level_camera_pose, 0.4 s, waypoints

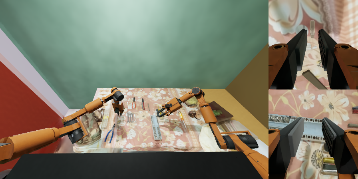R 213 683 417, -63 77 -8, -13 -1 99, 28. L -140 775 476, 1 100 3, -97 0 25, 17. Base. Camera 791, 0 69 73, 100 0 0
R553671354437577492487499599028 L465694369501600503403500525017 B500500500

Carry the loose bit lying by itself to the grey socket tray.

R553671354437577492487500599030 B500500501
